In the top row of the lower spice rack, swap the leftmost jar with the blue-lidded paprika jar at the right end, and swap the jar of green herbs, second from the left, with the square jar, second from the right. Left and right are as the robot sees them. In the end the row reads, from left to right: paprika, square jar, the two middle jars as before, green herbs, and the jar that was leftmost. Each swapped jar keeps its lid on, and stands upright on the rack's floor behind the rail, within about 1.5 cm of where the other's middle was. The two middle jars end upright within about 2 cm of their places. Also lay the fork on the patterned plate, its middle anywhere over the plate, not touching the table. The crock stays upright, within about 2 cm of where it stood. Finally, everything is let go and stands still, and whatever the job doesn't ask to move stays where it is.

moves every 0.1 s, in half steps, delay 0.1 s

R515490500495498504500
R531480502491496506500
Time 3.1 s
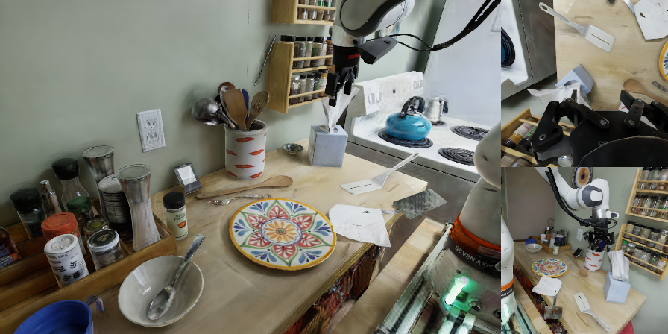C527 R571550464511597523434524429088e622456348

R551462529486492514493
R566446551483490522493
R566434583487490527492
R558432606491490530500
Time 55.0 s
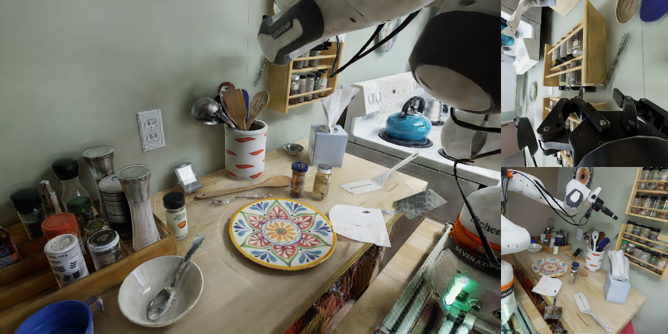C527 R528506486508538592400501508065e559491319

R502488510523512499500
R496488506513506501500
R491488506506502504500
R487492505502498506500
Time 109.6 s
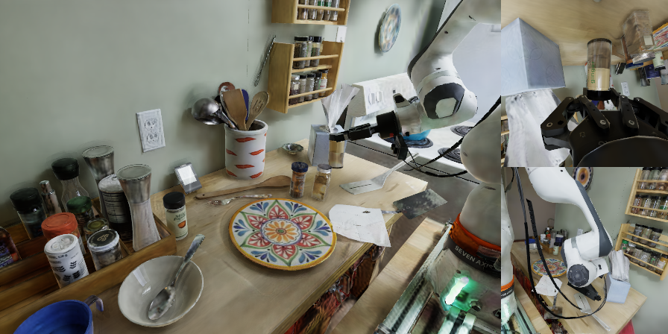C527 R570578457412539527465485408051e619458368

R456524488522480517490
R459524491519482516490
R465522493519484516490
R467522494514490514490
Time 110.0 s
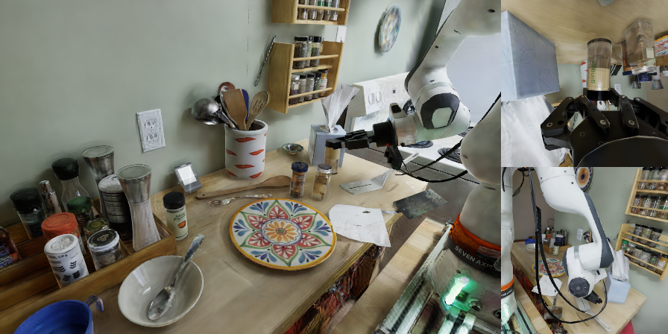C527 R568582456409534524472490405051e616460377

R472522494511492511490
R474512494508496510490
R474508494506496510490
R474502494506496510490
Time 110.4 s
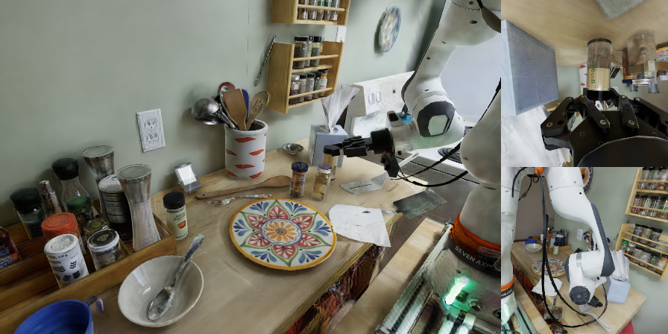C527 R568588456408532522474492404051e613462384

R473502492506496510490
R473498492506498510490
R473498492506498510490
R473498492506498510490
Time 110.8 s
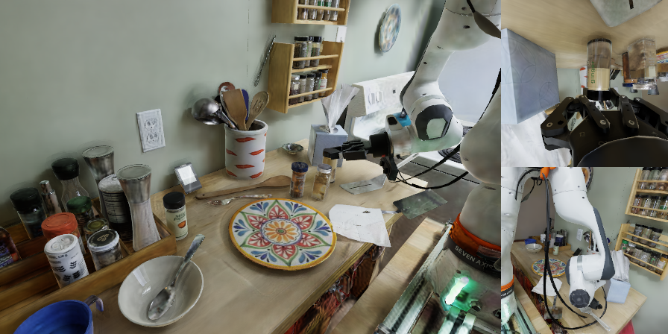C527 R568590457408532522474492404051e612464388

R473500492506496510490
R473498492506496510490
R475498491506498509490
R475498491505498507490
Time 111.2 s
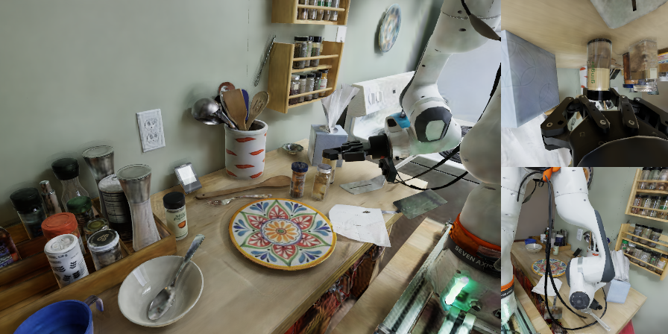C527 R567591457407530522475492404051e611465389

R476498488505498507490
R476498488507498506490
R476498488507498506490
R478498488504498505490
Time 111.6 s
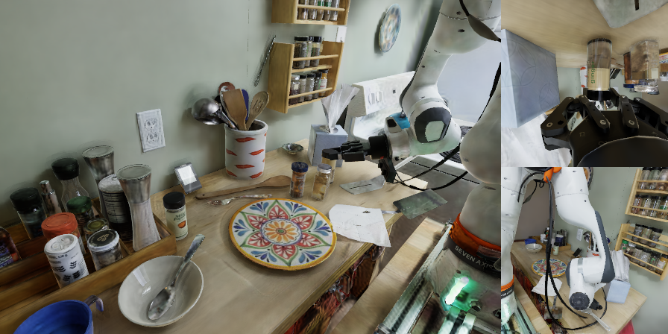C527 R567591457407529522475493404051e611465390

R479498487
R487498488
R492498490
R497498493
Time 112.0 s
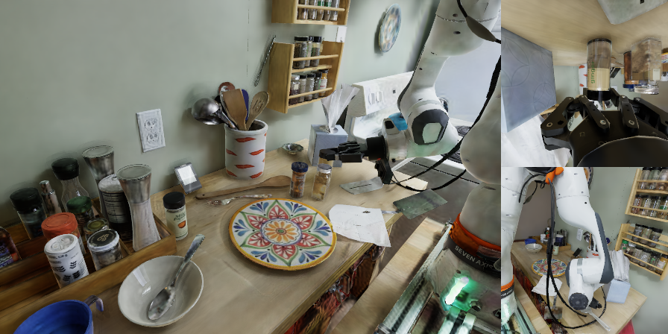C527 R565591456406527522476494403051e610466391

R500498496
R501498497
R501498497
R501498497
R501498497
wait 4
